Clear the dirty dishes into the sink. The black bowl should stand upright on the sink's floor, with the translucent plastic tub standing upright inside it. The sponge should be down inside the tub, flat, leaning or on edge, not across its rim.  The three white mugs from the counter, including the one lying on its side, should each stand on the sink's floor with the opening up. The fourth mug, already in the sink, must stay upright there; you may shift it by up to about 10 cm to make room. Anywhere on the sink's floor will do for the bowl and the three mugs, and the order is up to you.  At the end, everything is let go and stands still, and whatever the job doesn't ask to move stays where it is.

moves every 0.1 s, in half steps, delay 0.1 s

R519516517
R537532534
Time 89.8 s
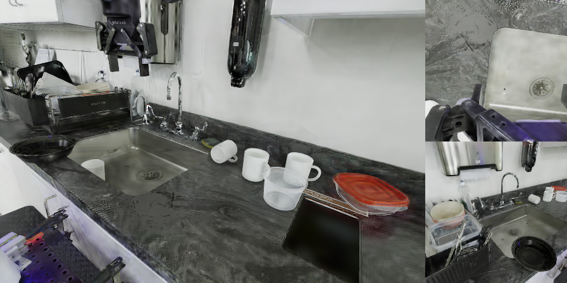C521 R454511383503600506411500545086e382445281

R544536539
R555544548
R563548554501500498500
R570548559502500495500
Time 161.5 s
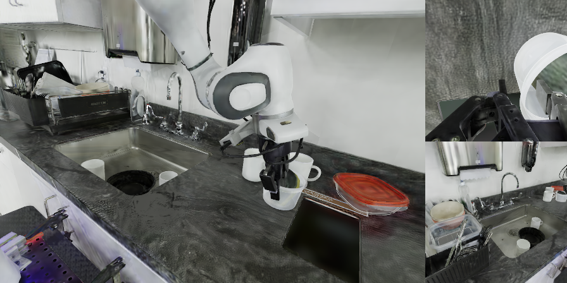C521 R550574369525597502556484581036e439448341

R494496499
R494496499
R494496499
R494496499
R494496499
R494496499
R494496499
R494496499500500500464
R494498499500500500464
R495500498500500500466
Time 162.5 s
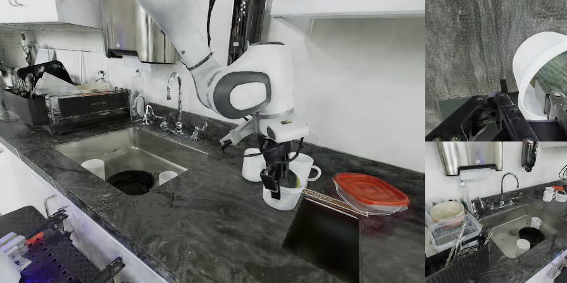C521 R550573370525597502556484581029e439448341

R495500498500500500476
R496500498500500500485
R498500499500500500493
R500500500500500500495
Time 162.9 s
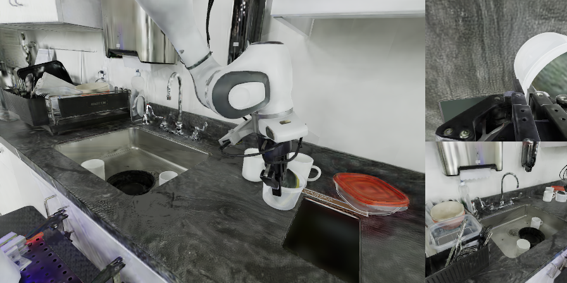C521 R549573369525597503556484581005e438447340

R502500501500500500495
R502500501500500500495
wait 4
R502468501
R502436501
R490406498500490500495
R477388492497482501495
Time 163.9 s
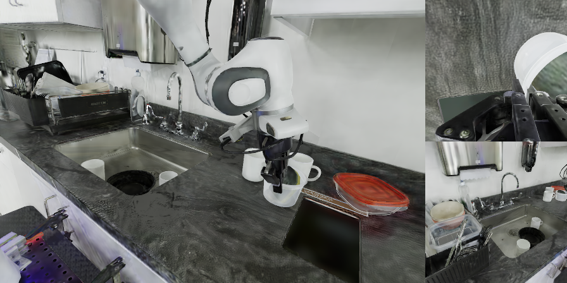C521 R550570370526597504555482582005e437446339

R446392485497474503495
R417404476497468503495
R395432471497466503495
R383456468498464504495
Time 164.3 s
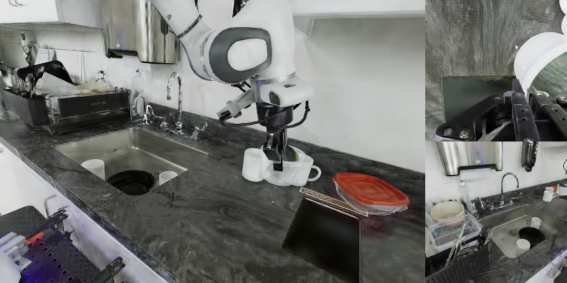C521 R545554370526596507544482588005e428440330

R379472468498464504495
R407484472498474504495
R409490479497472503495
R407494483497470503495
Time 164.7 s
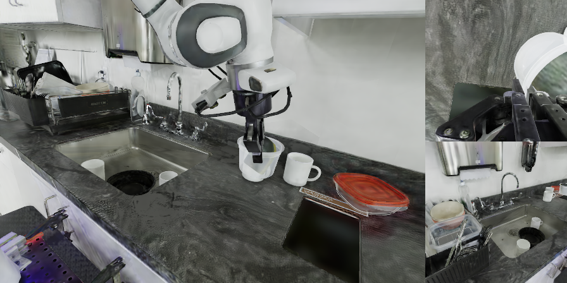C521 R531550367524596511530482594005e417436318

R405496487497466503495
R399498497497464501495
R397500505499462502495
R406500511499464502495
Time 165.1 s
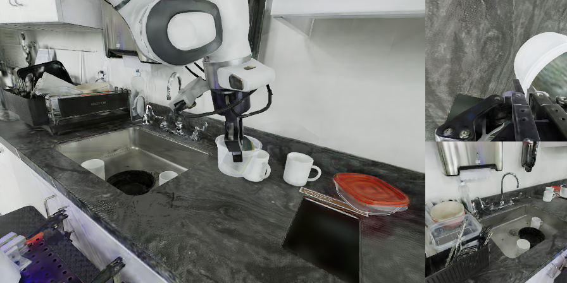C521 R518550367522597514514483597005e409435310

R411506524499462502495
R417510535497460501495
R429510536497466501495
R438516547498464499495
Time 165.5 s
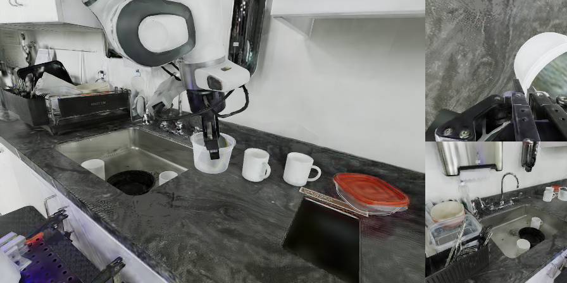C521 R505551371518597518495482598005e404435304

R444520556498462499495
R457518553498466499495
R458522560500466500495
R460526565503464499495
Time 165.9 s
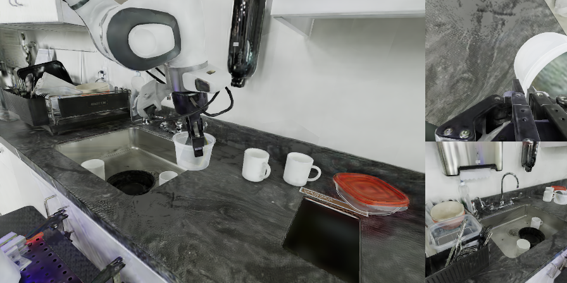C521 R494554380514597520474484595005e404435303

R470526559503468499495
R468534558500466500495
R467540560500464500495
R474538554500470500495
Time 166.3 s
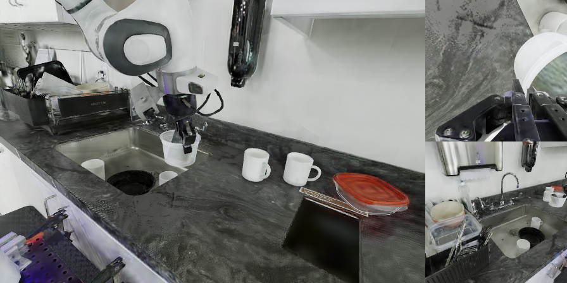C521 R487557388510597523458483589005e406435304

R471544555498468499495
R466546557498466499495
R471542551498470499495
R468546553499468497495
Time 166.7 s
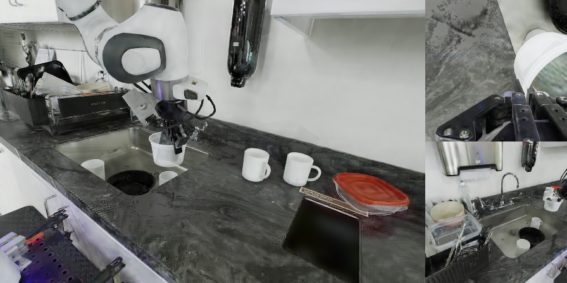C521 R479561396505597525443482580005e409435308

R465548554499466497495
R469546550499468497495
R467548551499468497495
R464550552499468497495
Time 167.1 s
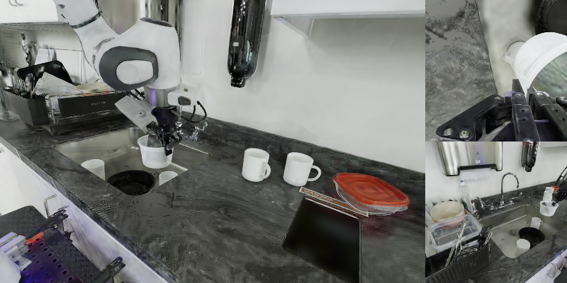C521 R470567403500597526429482568005e412435314

R468548552497468497495
R467550555497468497495
R467554560498468495495
R466556562498468495495
